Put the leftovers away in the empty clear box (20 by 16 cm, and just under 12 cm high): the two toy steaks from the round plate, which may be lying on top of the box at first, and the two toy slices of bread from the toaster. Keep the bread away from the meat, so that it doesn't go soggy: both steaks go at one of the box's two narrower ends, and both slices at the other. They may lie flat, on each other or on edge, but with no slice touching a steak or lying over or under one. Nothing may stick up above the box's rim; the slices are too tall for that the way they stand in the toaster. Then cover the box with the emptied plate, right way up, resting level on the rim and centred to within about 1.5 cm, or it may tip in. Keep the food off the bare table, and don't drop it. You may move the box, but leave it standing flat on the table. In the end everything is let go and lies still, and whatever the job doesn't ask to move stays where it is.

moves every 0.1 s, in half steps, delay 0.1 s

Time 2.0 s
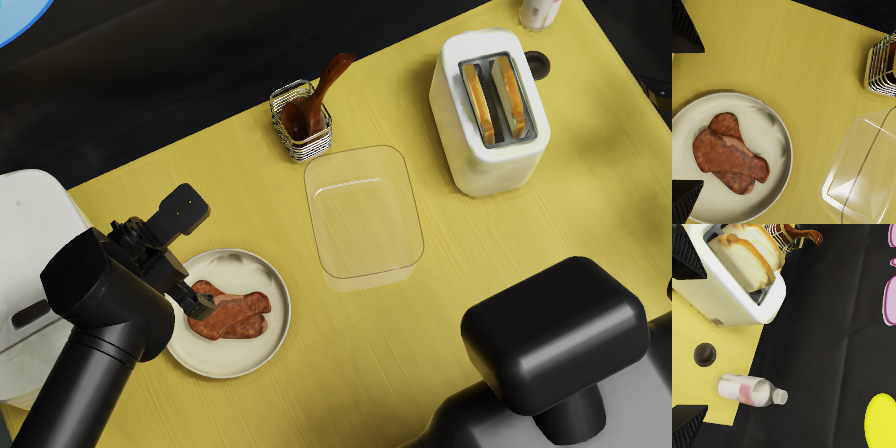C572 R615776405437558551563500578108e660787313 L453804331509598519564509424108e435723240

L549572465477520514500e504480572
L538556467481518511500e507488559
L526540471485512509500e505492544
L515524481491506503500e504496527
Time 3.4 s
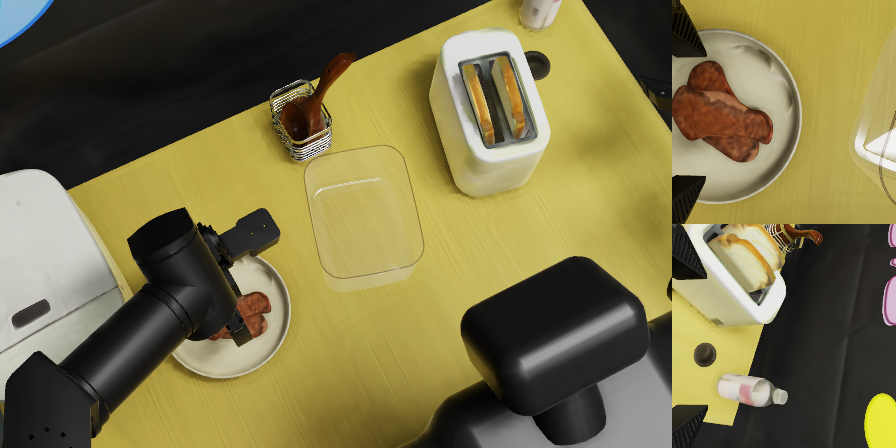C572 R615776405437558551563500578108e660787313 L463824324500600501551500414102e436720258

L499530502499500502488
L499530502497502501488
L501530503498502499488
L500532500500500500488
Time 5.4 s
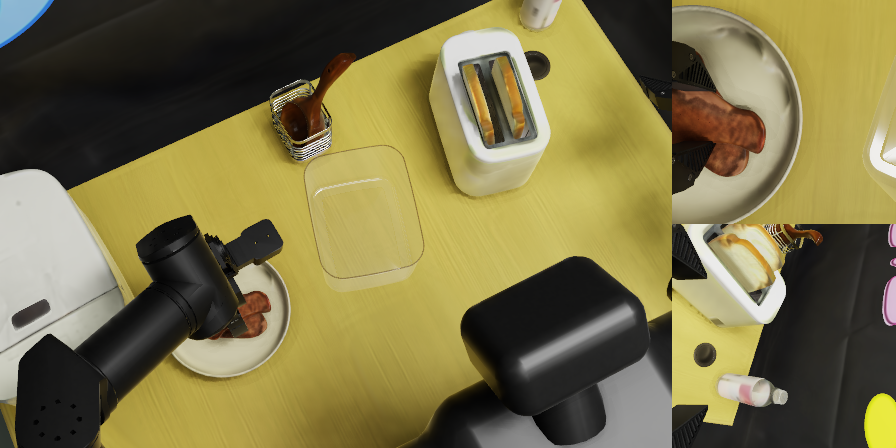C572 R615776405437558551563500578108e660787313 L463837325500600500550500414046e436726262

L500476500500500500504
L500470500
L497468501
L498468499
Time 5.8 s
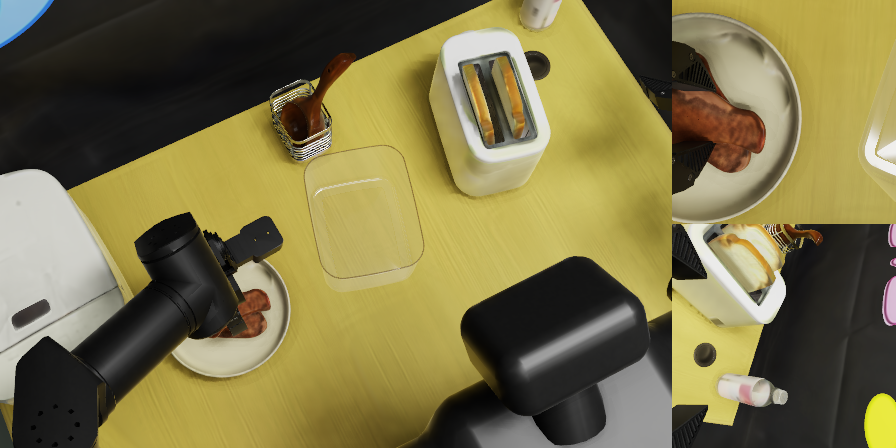C572 R615776405437558551563500578108e660787313 L463833325500600500550500413046e436724262

L497468501
L500470500
L500470500
L500468500
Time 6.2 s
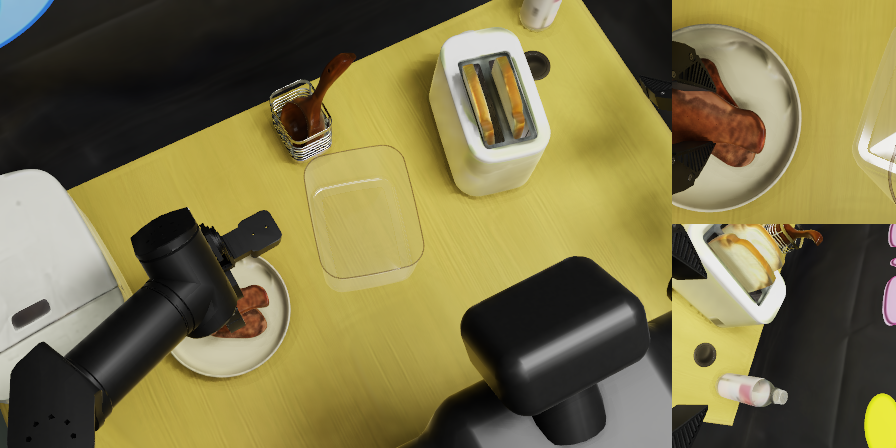C572 R615776405437558551563500578108e660787313 L463827325500600500550500413046e436721260

L499468502
L499468502
L499468502
L499468502
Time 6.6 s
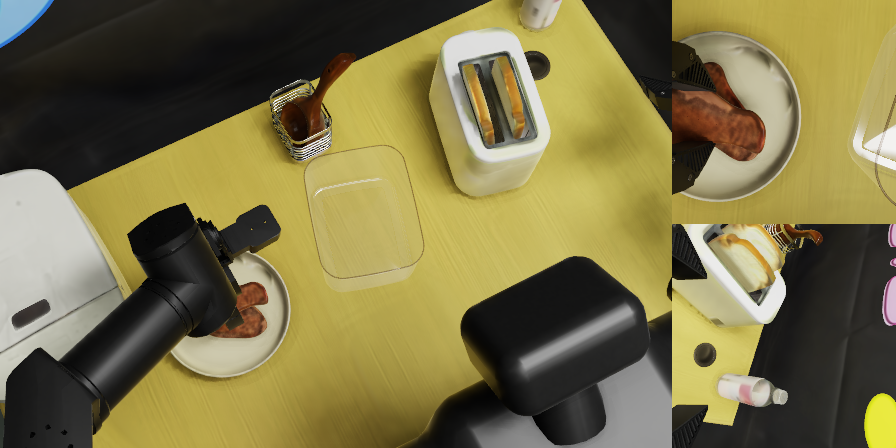C572 R615776405437558551563500578108e660787313 L463821325500600500550500413046e437719258

L499468502
L499468502
L499466502
L499466502
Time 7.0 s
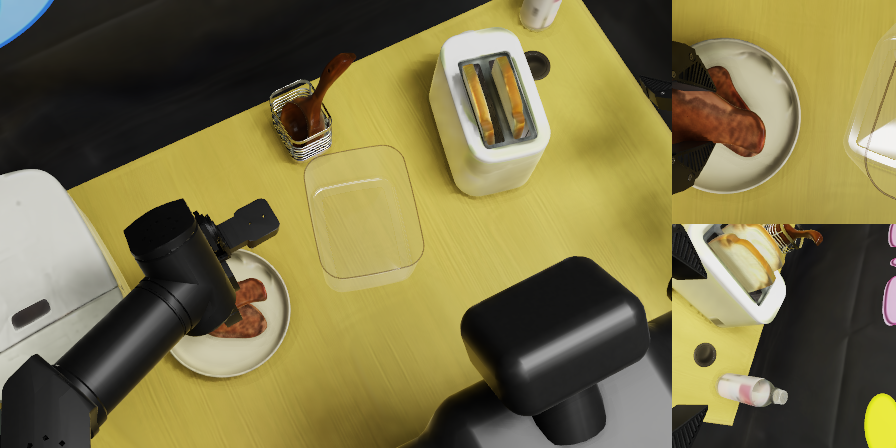C572 R615776405437558551563500578108e660787313 L463815325500600500550500413046e437716256

L499476502
L499484502
L500492500
L499496502
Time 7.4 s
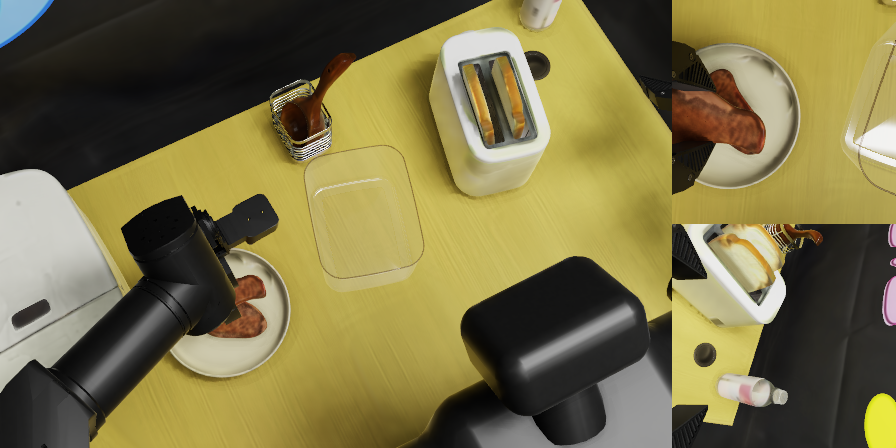C572 R615776405437558551563500578108e660787313 L463811325500600500550500413046e437715255

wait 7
L502498508e502496508
L510494533504504505500e509488530
L523488567512510510500e519476560
L543486592516516513500e531470582
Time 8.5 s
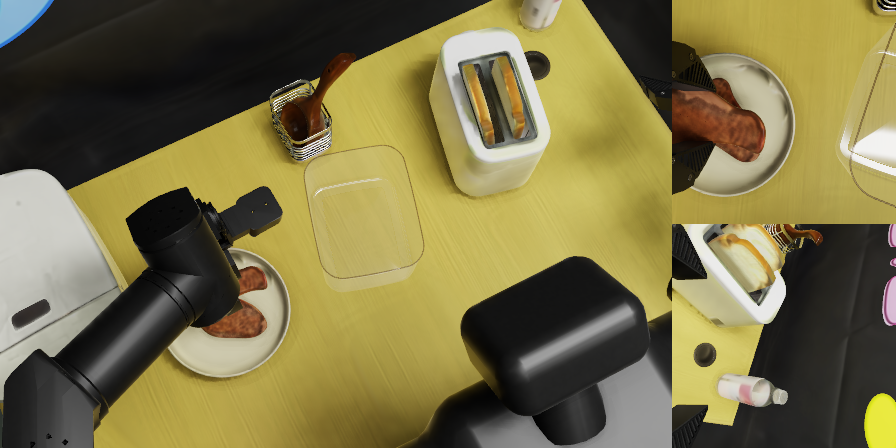C572 R615776405437558551563500578108e660787313 L464810330498600503549504413046e439713260

L565484609517520514500e542468601
L594486616520522510500e557472611
L619488615521524509500e567478610
L635492604520524506500e575486605
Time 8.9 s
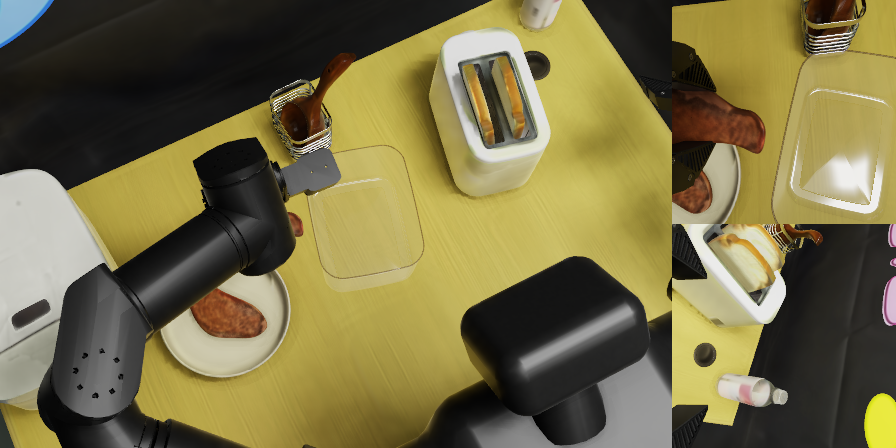C572 R615776405437558551563500578108e660787313 L476807349491598516537518409046e446707277

L643496585518522502500e578492593
L632498564516520501500e571498574
L610500543513516499500e557502556
L570502521506510499500e536502533
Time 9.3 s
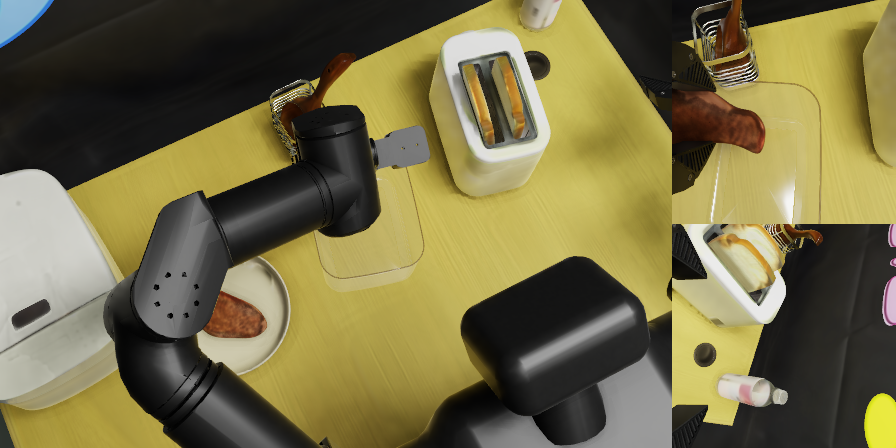C572 R615776405437558551563500578108e660787313 L506805369492594532521533408046e462705297

L528502508e515502514
L508502503
hold
hold
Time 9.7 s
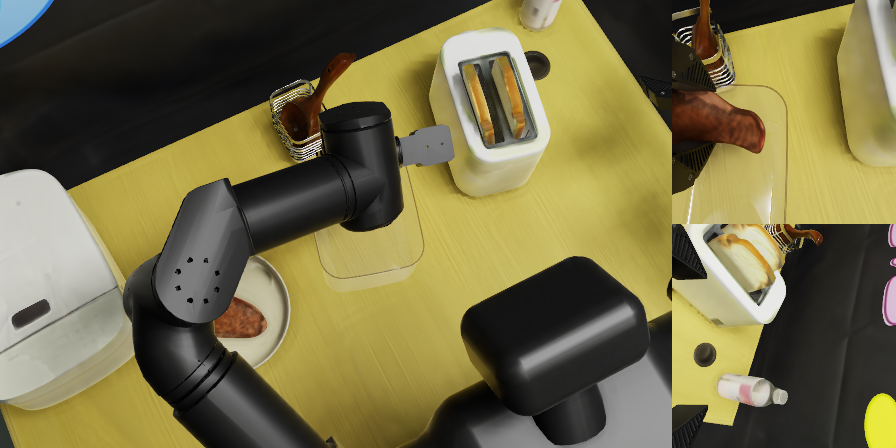C572 R615776405437558551563500578108e660787313 L512805370493594534518534408046e466705300

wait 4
L501512498
L502524497
L502530494
L499532494
L499532497
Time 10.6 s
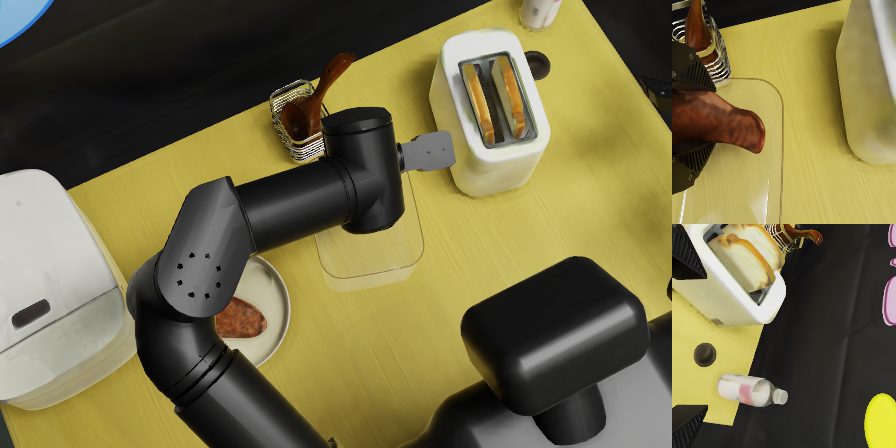C572 R615776405437558551563500578108e660787313 L513809370494594534518535408046e466707301

L499532497
L499532497e493530507
L498532499e492532505
L499532497
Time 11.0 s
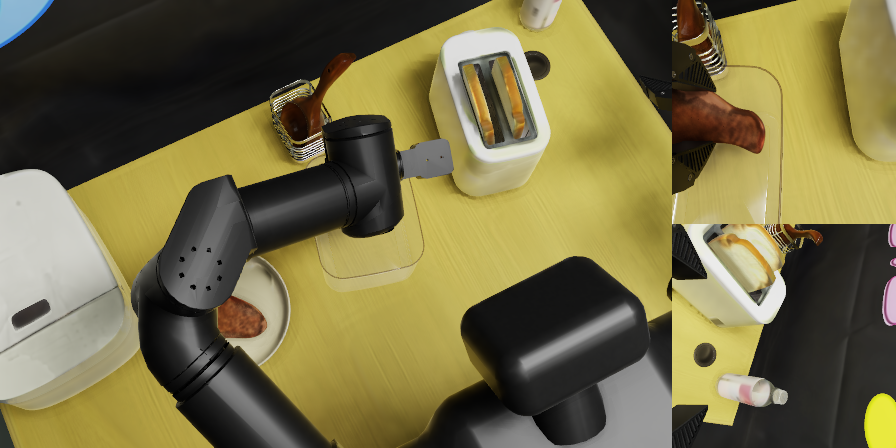C572 R615776405437558551563500578108e660787313 L513816370493594534518535408046e466712303

L498530499
L497530498
L499532497
L499532497
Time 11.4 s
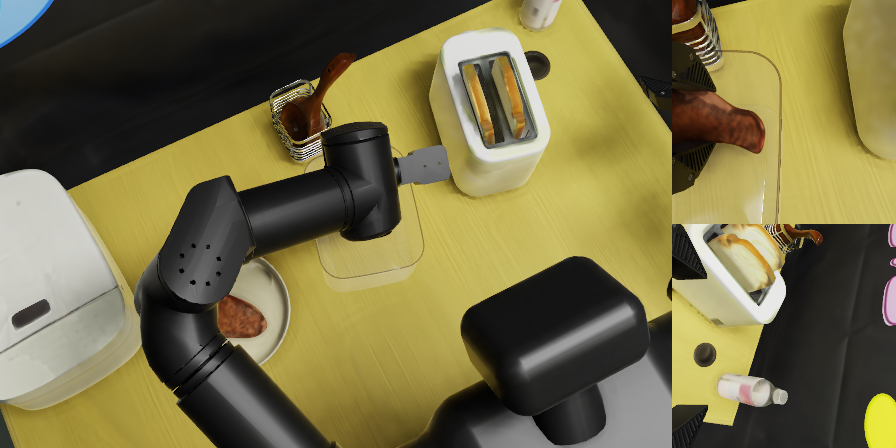C572 R615776405437558551563500578108e660787313 L513821370493594534518535408046e465717304

L499532497
L499532497
L499532497e496532502
L499532497e494534501
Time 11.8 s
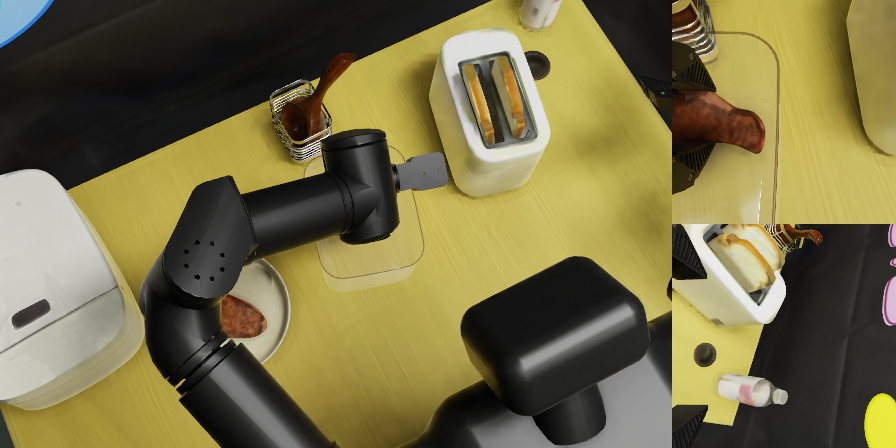C572 R615776405437558551563500578108e660787313 L513827370493594534518535408046e466720305

L500532496
L498530499
L498530499
L499528497
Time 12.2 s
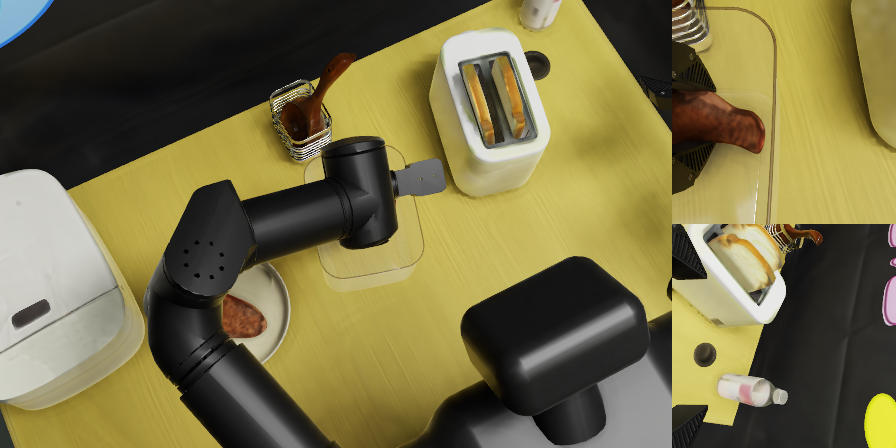C572 R615776405437558551563500578108e660787313 L513832370493594534518535408046e465726306

L499522497
L499512497500500500516
L501504498500500500516e493514496
L501500498500500500513e493512496
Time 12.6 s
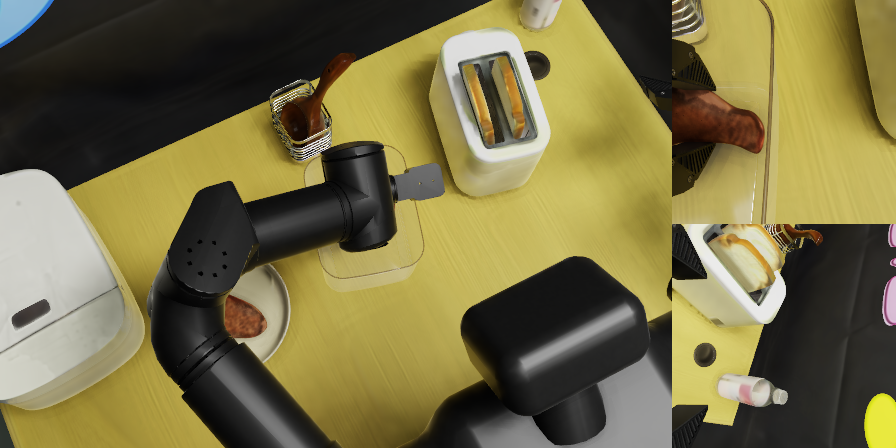C572 R615776405437558551563500578108e660787313 L513836370493594534518535408053e466729306

L500500496498500499505
L499488497
L498476499
L497470501
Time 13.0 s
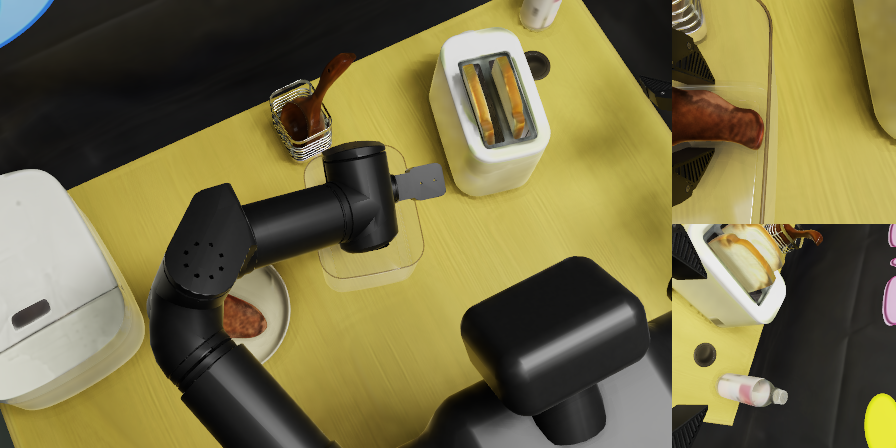C572 R615776405437558551563500578108e660787313 L513835370493594533518534408061e465729306

L497468501
L497468501
L499468502e491492492
L499468502e491492492
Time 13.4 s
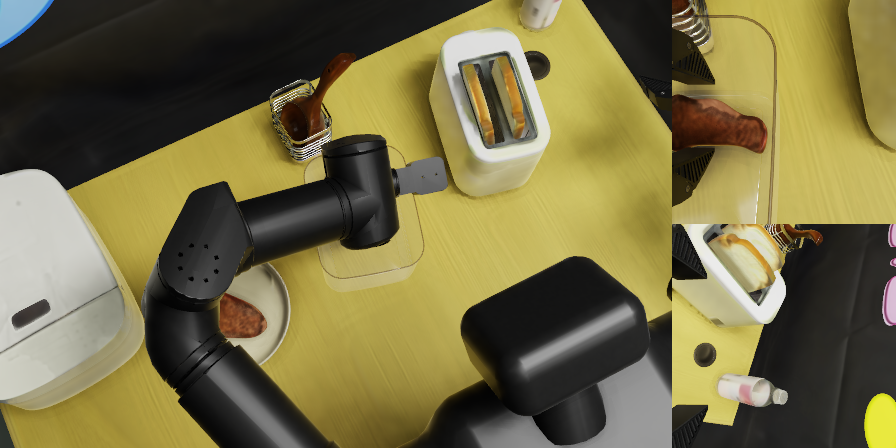C572 R615776405437558551563500578108e660787313 L513829370493594533518534408061e464725305

L503470499
L498468499
L497468501
L497468501
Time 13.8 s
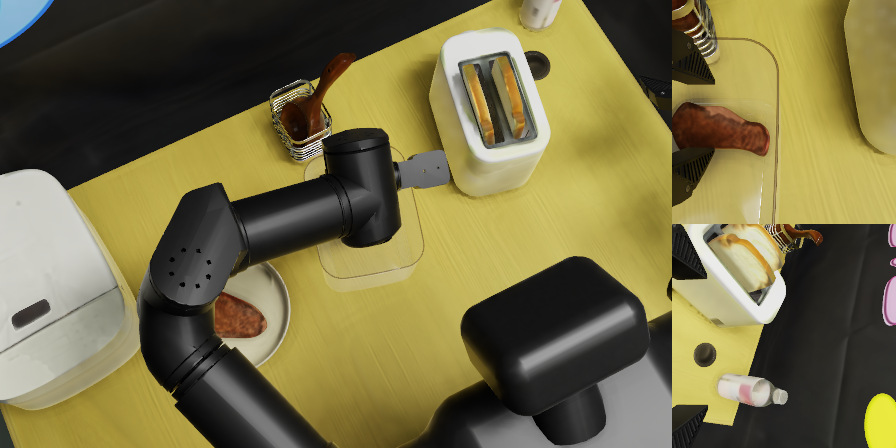C572 R615776405437558551563500578108e660787313 L513823370494594533518534408061e464723304

L497468501
L499466502
L499468502
L497468501501500498526
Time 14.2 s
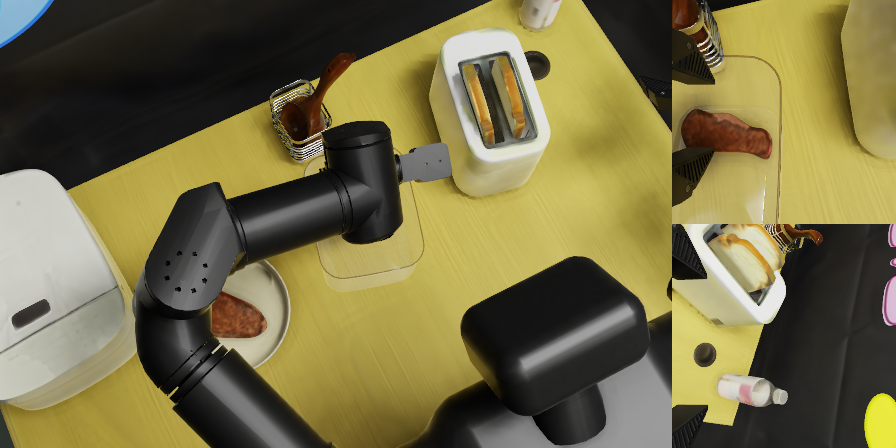C572 R615776405437558551563500578108e660787313 L513818370493594533518534408061e463720303

L496468500500500500526
L498468499500500500519
L500468500502500501508
L500468500
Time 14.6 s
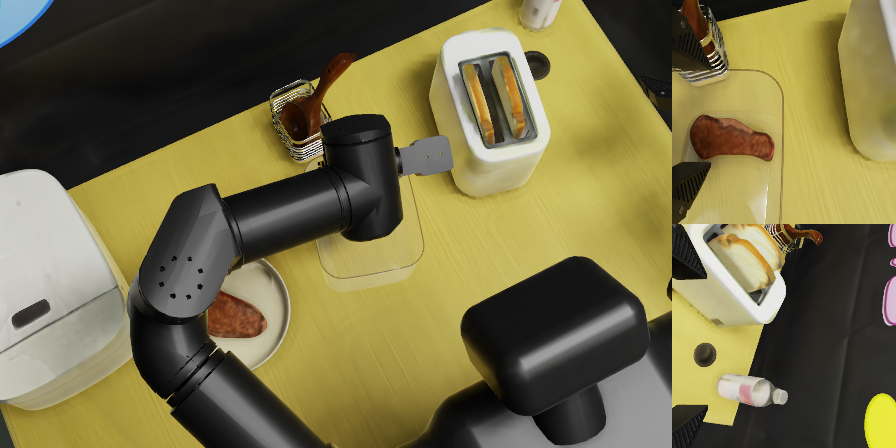C572 R615776405437558551563500578108e660787313 L513812370494594533518534408085e463716302

L495470497496508500500
L490472493490518501500
L481480493488520504500
L480486490488520504500
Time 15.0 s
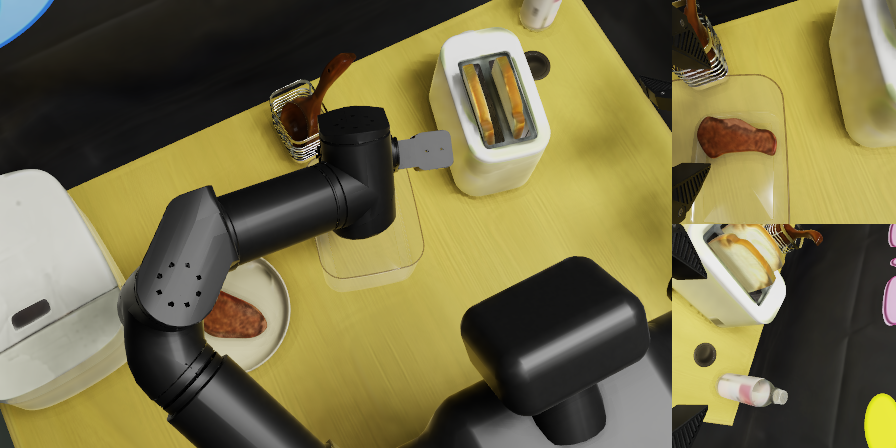C572 R615776405437558551563500578108e660787313 L513806369496595530512531406086e462710300

L480488490489520502500
L482488491489518502500
L486494496494508501500
L492498502
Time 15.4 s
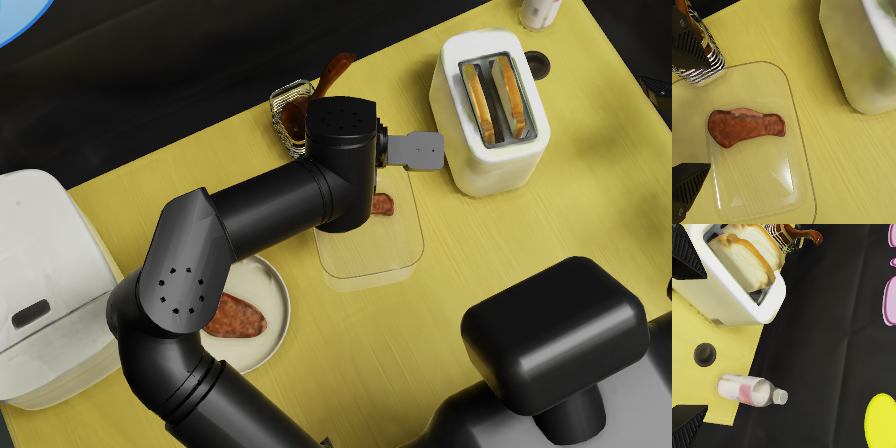C572 R615776405437558551563500578108e660787313 L511804367499598522496522402086e462705297

L496500500
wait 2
L490502501500502500500e496500495
L467508500501504503500e485502486
L436516497501508503500e469504471
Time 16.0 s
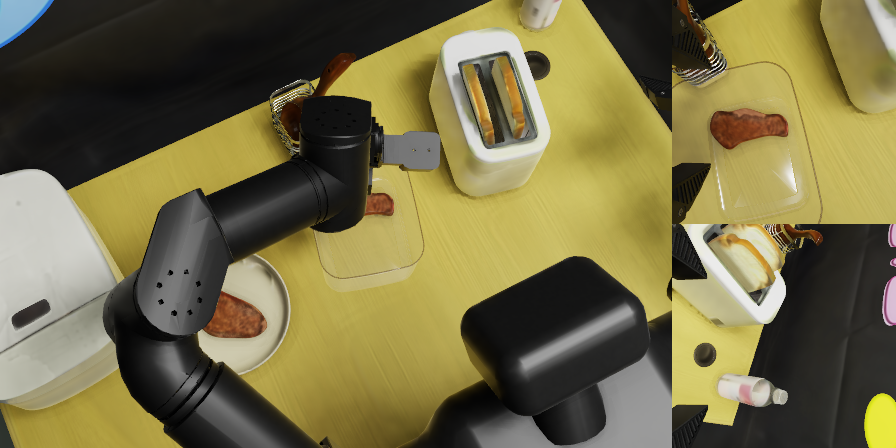C572 R615776405437558551563500578108e660787313 L509804367499597522495522403086e460705295

L411528483499512502500e457506456
L390540465495514504500e449510443
L380550439491516506500e447514435
L380558413487520506500e447518428
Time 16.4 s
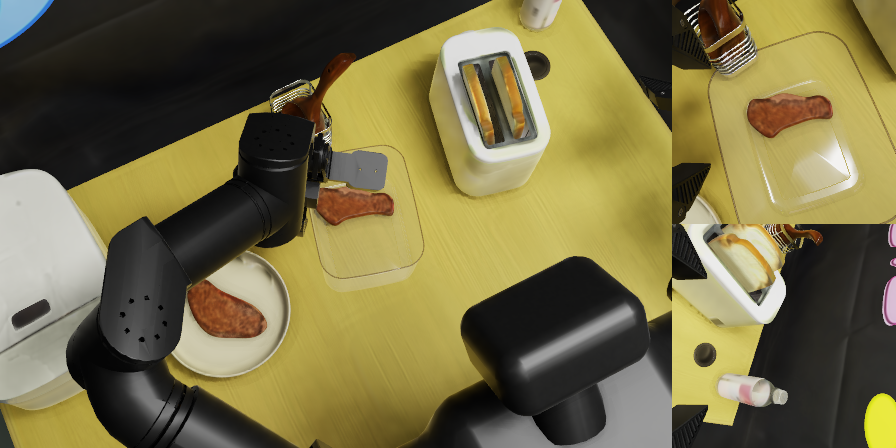C572 R615776405437558551563500578108e660787313 L490810363499598522484521404086e452706286

L388566390482522502500e450520423
L400568374478520500500e456522424
L417564370478520500500e465524430
L438554379480518501500e472522439
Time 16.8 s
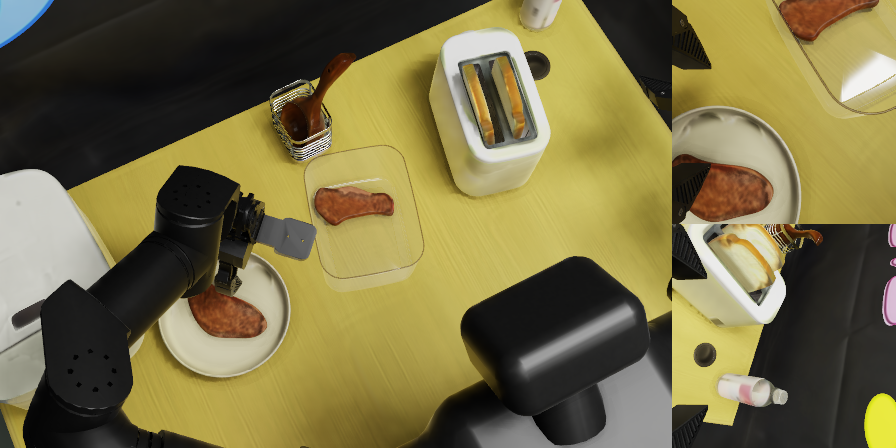C572 R615776405437558551563500578108e660787313 L468823340500600510467509406086e442711271

L460540400484514499500e481518452
L481524438489508498500e490510472
L492508476e497504491
L498500496
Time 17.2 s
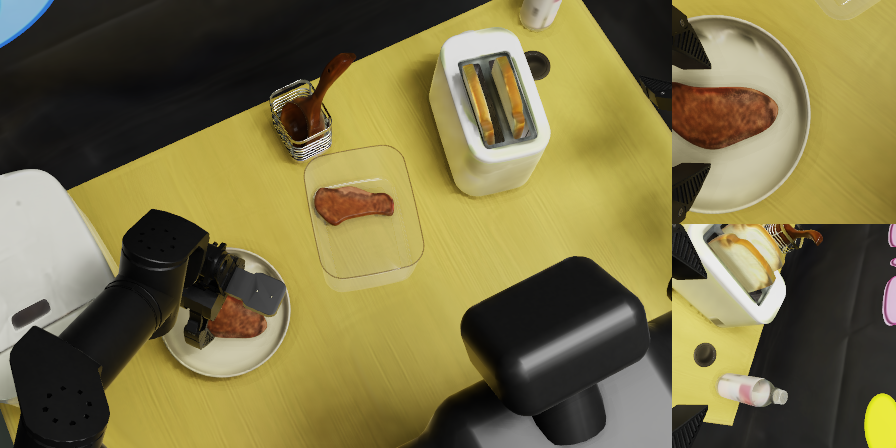C572 R615776405437558551563500578108e660787313 L461830324501600500459500409086e439714263

hold
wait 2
L498512499
L498524499
L499530497
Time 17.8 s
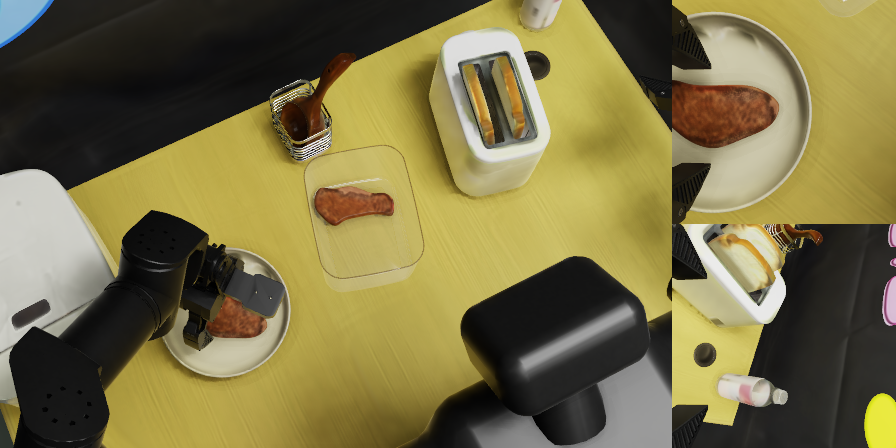C572 R615776405437558551563500578108e660787313 L461832323500600500459500409086e439714263

L498532499
L500532500
L500526500
L500520500
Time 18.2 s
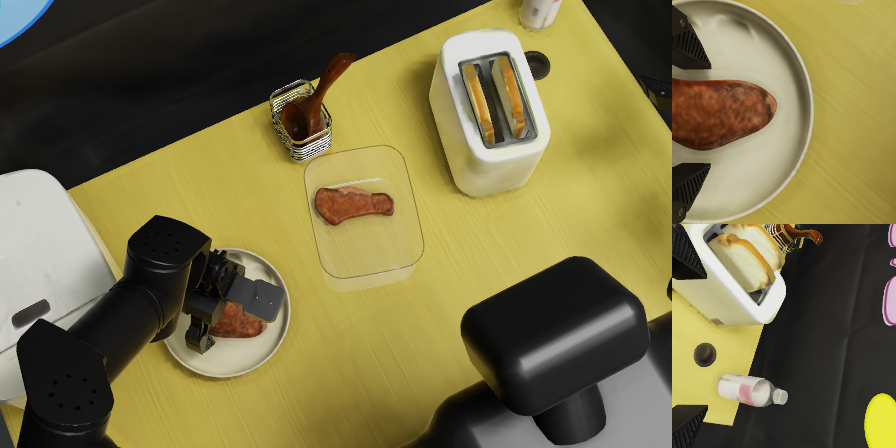C572 R615776405437558551563500578108e660787313 L461838323501600500459500409086e439717265

L499516502
L502514501
L501508503500500500494
L499504502500502500494
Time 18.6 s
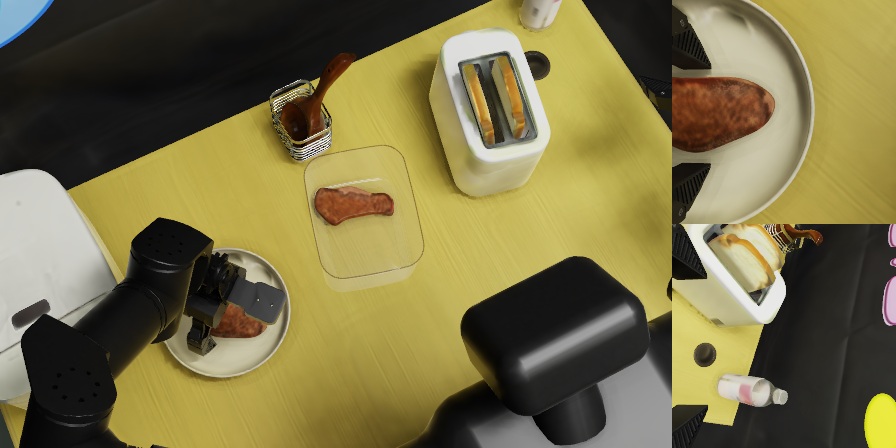C572 R615776405437558551563500578108e660787313 L461840323501600500459500409086e439718267

L501502503500502500488
L502502501500500500488
L502500501500500500488
L502500501500500500488
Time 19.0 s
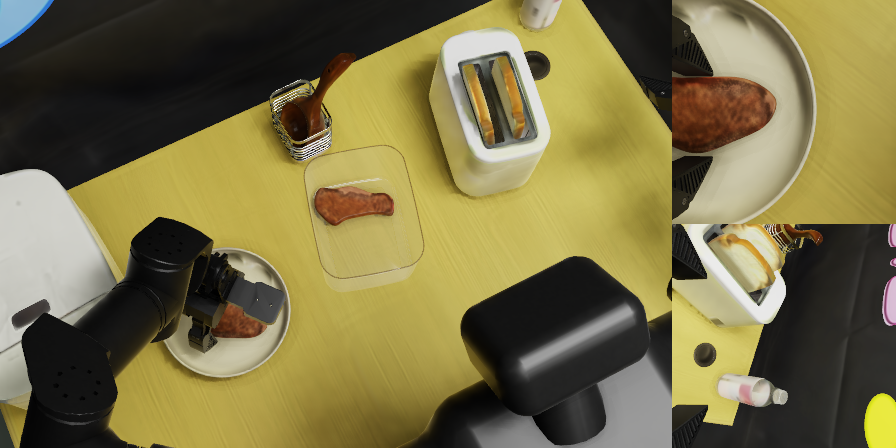C572 R615776405437558551563500578108e660787313 L460841323500600500458500409076e439718267

L502500501500500500488
L502500501500500500488
L501502498500500500488
L501502498500500500488
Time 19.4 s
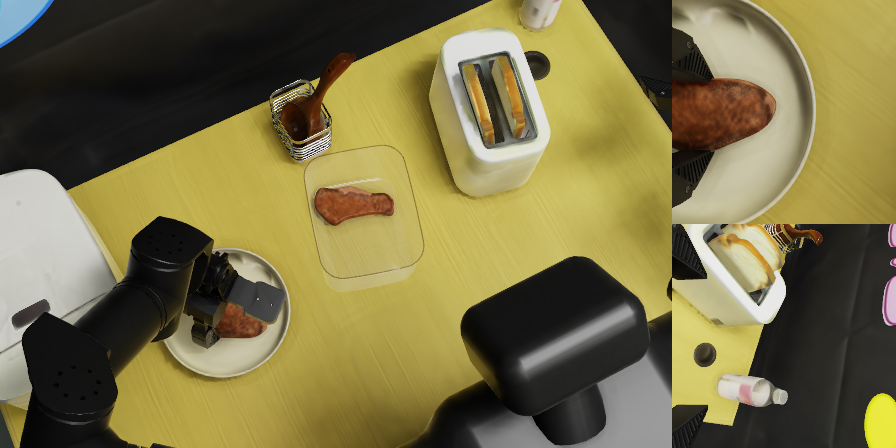C572 R615776405437558551563500578108e660787313 L461840323501600500458500409061e439718267

L499502497500500500488
L499502497500500500488
L499502497500500500494
L499502497500500500494
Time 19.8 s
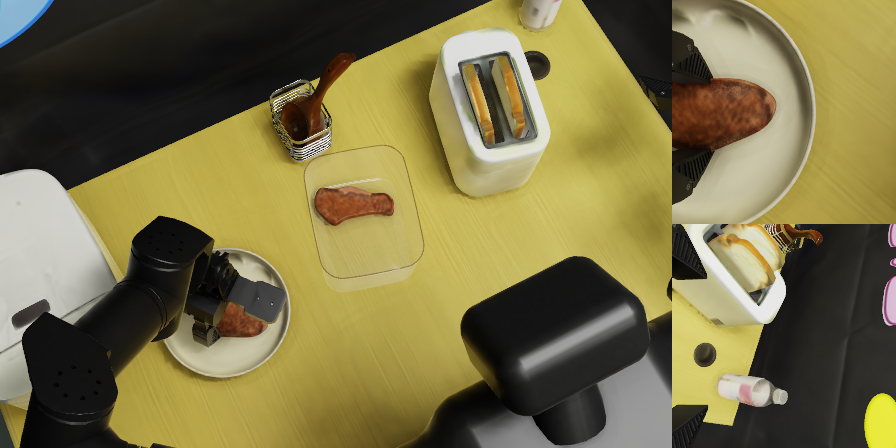C572 R615776405437558551563500578108e660787313 L461840324501600500458500409059e439718267

L499490497500500500494
L499478497500500500504
L498470499
L500470500
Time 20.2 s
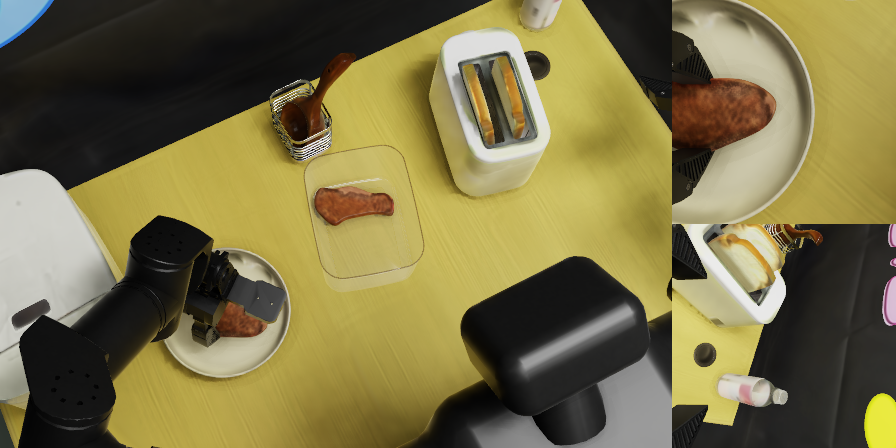C572 R615776405437558551563500578108e660787313 L461838323500600500458500409059e439717266

L500470500
L503470502506490499500
L506470506510482499500
L509474508516474498500
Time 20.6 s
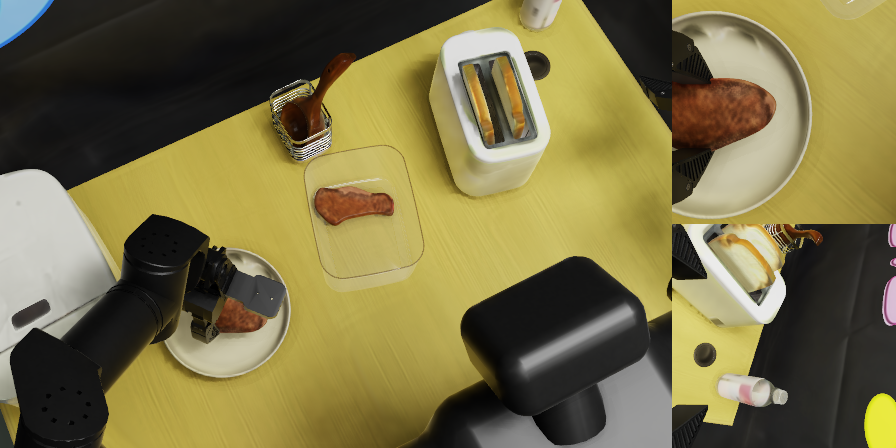C572 R615776405437558551563500578108e660787313 L461833324501600501461502408059e438715262

L514474511518468498500
L515476510518466498500
L516474513521468497500
L515478510517474496500
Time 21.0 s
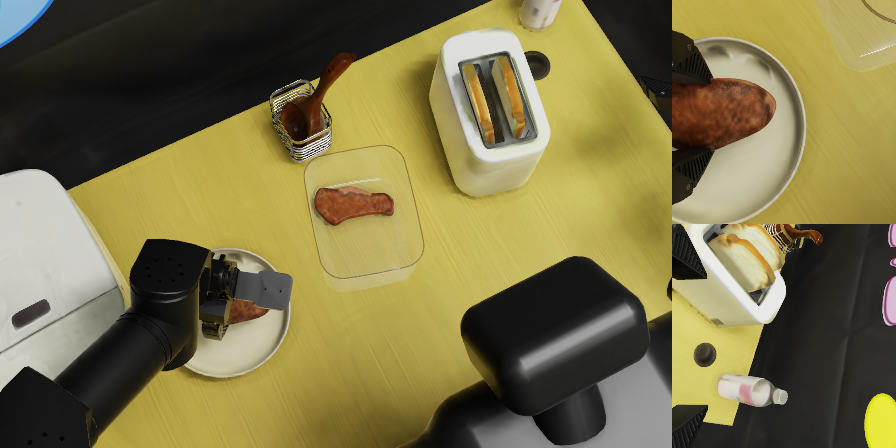C572 R615776405437558551563500578108e660787313 L463827326500599516486515402059e436716252

L513482506513480499500
L511482509513482499500
L511484509511482498500
L505490508507490500500
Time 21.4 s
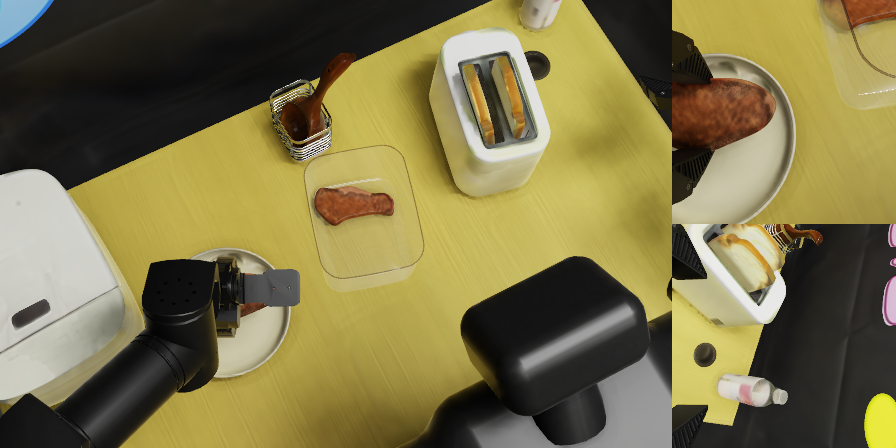C572 R615776405437558551563500578108e660787313 L465824327498597524500524403059e436718247

L503496502
hold
hold
hold
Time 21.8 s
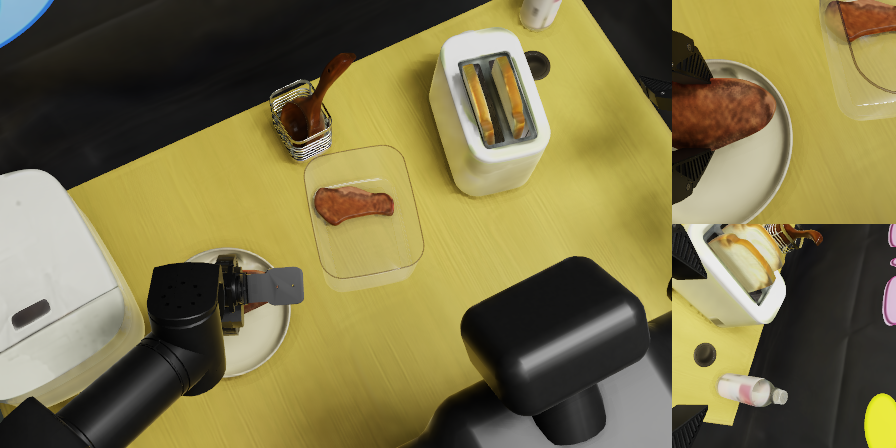C572 R615776405437558551563500578108e660787313 L466823328497596526504527404059e435719246

hold
L497494508e501496506
L492484531502494504500e504486527
L488468566506490509500e509472556
L497454593508490510500e516464582
L518446612511490509500e528462601
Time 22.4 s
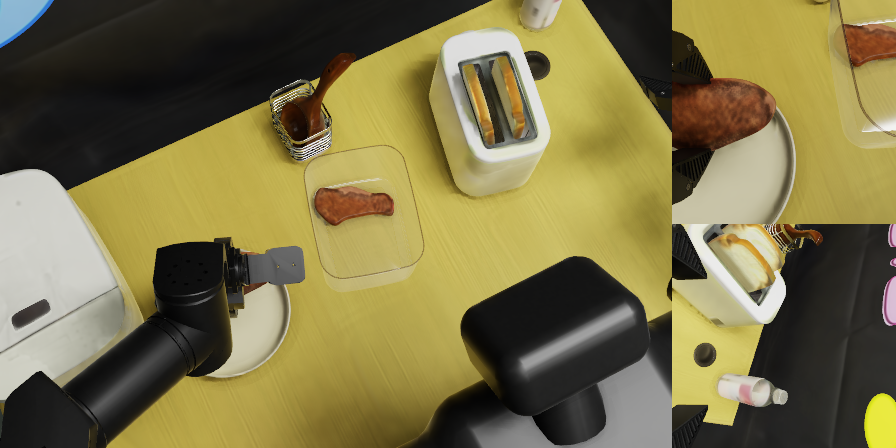C572 R615776405437558551563500578108e660787313 L464820334493596528508528404059e436716251

L550440622513490506500e541466614
L588442618512492503500e551474621
L620448609510494499500e562486621
L647458583504498493500e568494613
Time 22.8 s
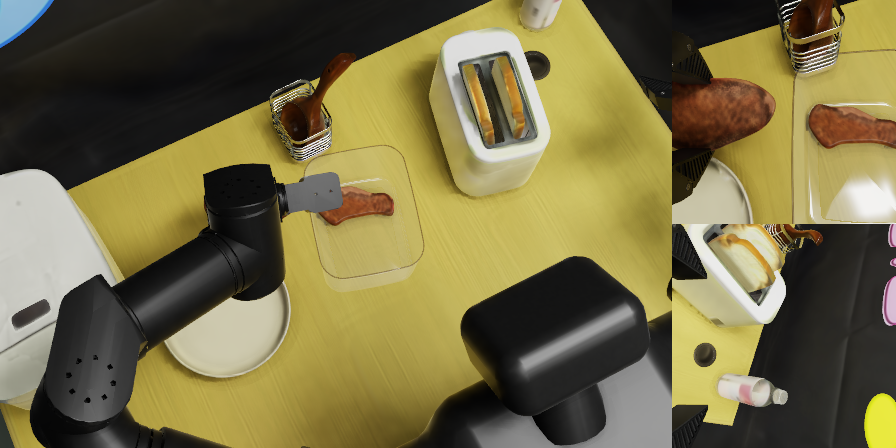C572 R615776405437558551563500578108e660787313 L477808359486593534516536408059e446709277

L654466556502500489500e567502596
L643474533500502488500e563506576
L616482515498502492500e551508557
L571490508499502494500e532506535
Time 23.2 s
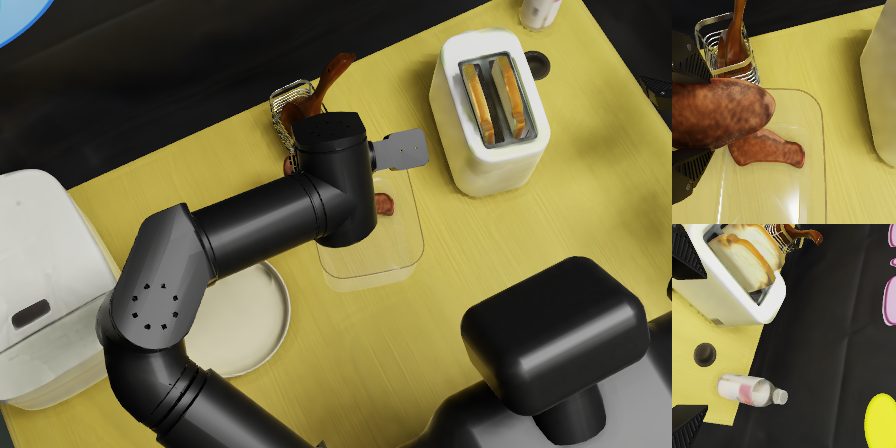C572 R615776405437558551563500578108e660787313 L505802369492594534518535408059e458708295

L533496504e513504513
L506498502
hold
hold
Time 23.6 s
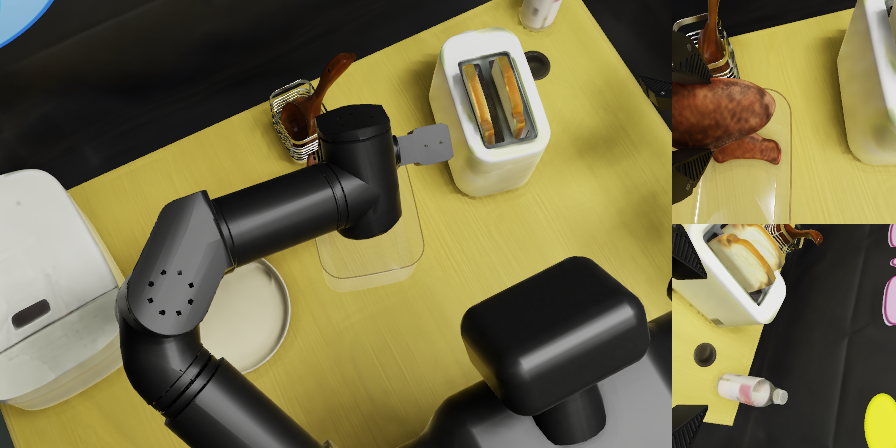C572 R615776405437558551563500578108e660787313 L511801369494594534518534408059e462709298

hold
L503512499
L503524499
L502532497
L501532498
L501532498
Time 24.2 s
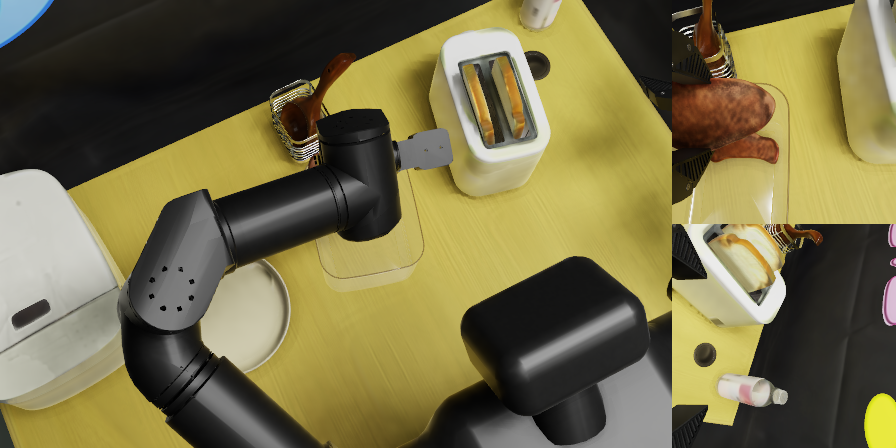C572 R615776405437558551563500578108e660787313 L512805369494594534518535408059e462712300

L501532498
L501532498
L501532498
L501532498
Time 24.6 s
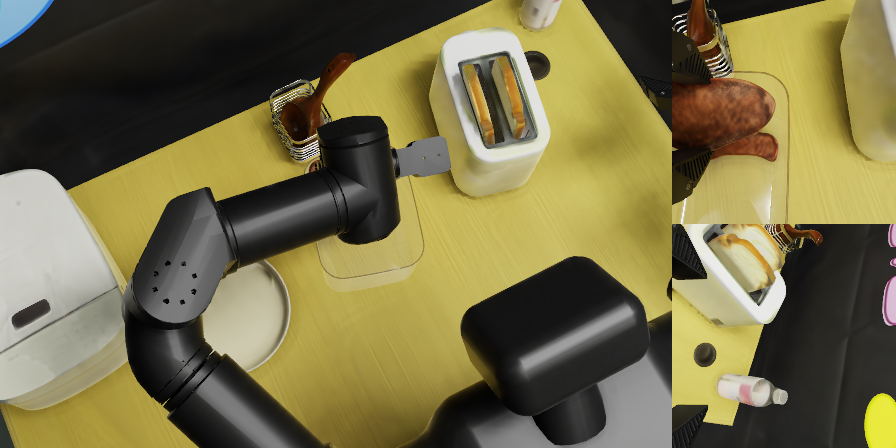C572 R615776405437558551563500578108e660787313 L512811369494594534518535408059e462716301

L501532498
L503532499
L501532498
L501532498
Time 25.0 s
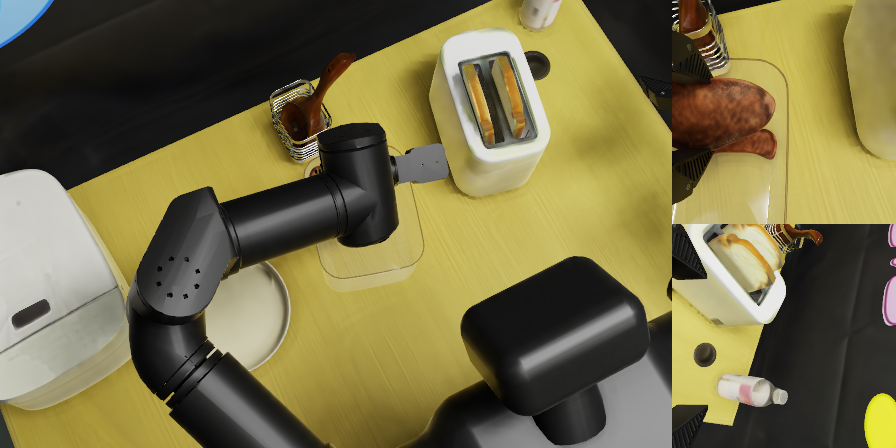C572 R615776405437558551563500578108e660787313 L512817369494594534518535408059e462719302

L501532498
L503532499
L501532498
L501532498
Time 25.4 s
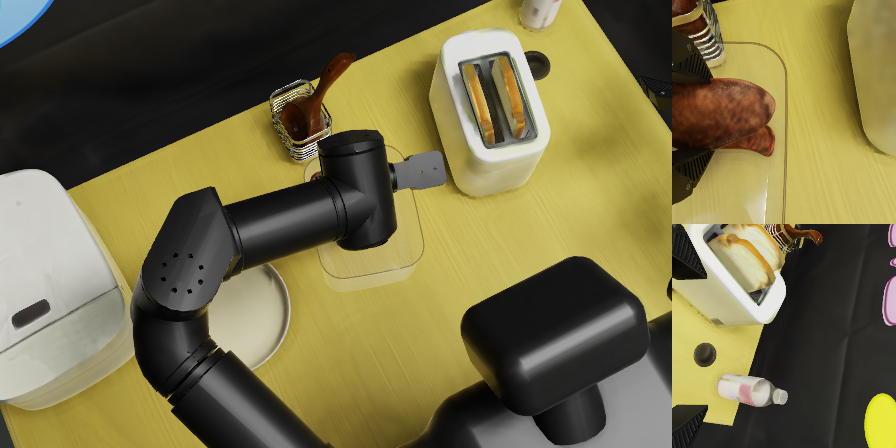C572 R615776405437558551563500578108e660787313 L512823369494594534518535408059e462723303

L501532498
L501532498
L501532498
L501532498
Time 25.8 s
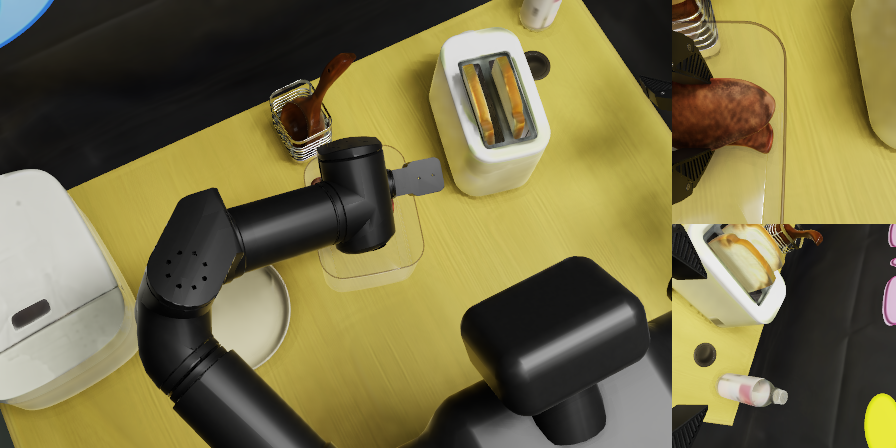C572 R615776405437558551563500578108e660787313 L512828369494594534518535408059e462726304

L503528499
L501526498
L500516500500500500521e500520500
L500506500500500500521e498516499
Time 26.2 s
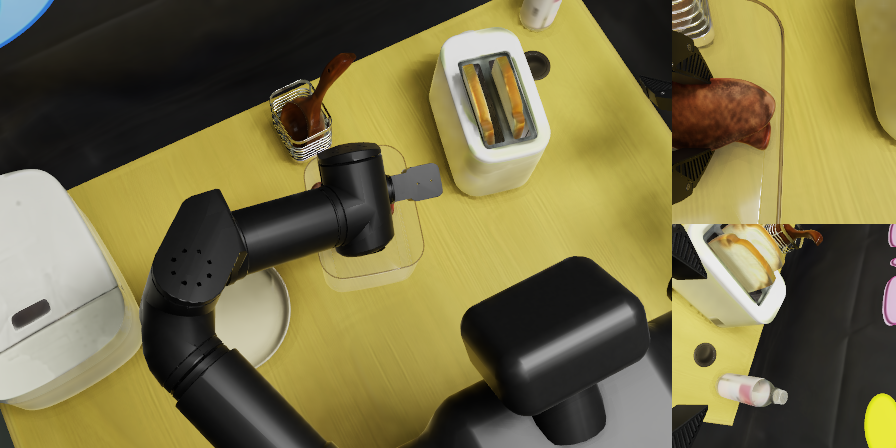C572 R615776405437558551563500578108e660787313 L512834369493594534518535408060e463730304

L501500498498498499516
L501498498498500499506
L501488498
L500476500
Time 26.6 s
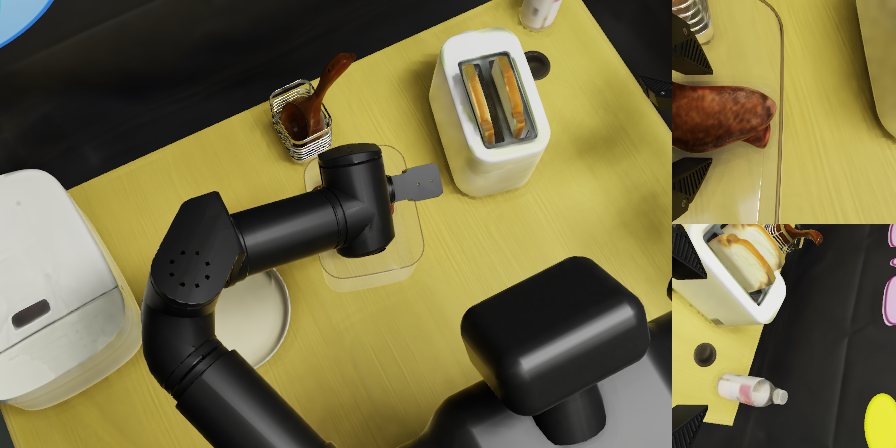C572 R615776405437558551563500578108e660787313 L512834369494594533519534408078e463732304

L499470502
L499468502
L499468502
L499468502
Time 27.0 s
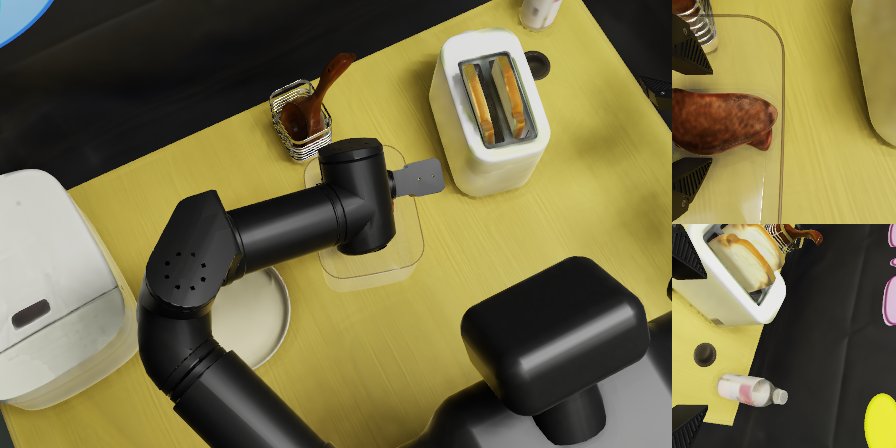C572 R615776405437558551563500578108e660787313 L512829369494594533518534408078e462728304

L499468502
L499468502502500501494
L499468502502500501494
L499468502500500500488
